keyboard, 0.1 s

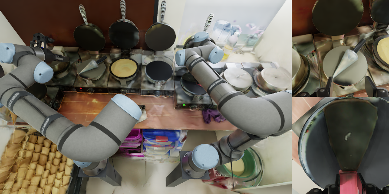R 363 780 666, 22 96 -16, 58 0 82, 30. L -449 597 669, 20 69 70, 96 -1 -27, 53. Camera 1018, 1 82 57, 100 -2 0

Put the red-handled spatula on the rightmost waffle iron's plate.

R> x10 L> a25 f12 s8 q2 x1
